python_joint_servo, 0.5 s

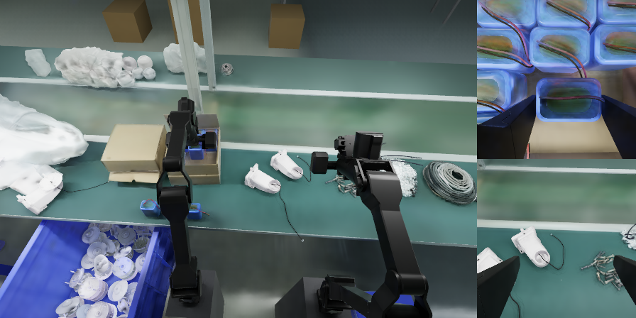R joints 1 69 74 -43 -1 -1, 352 -212 302, 79 2 -61, 4 -100 1, 86. L joints 7 122 116 -63 1 3, 493 277 152, 36 2 -93, 7 -100 0, 53. Camera -123 65 876, 61 3 -79, 6 -100 1
right.servo_j([0.016, 1.204, 1.300, -0.755, -0.014, -0.019])
right.gripper.move(0.086)
left.servo_j([0.126, 2.131, 2.022, -1.096, 0.021, 0.046])
left.gripper.move(0.053)

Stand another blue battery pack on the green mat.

left.servo_j([0.180, 1.930, 2.116, -1.376, 0.039, 0.093])
left.gripper.move(0.034)
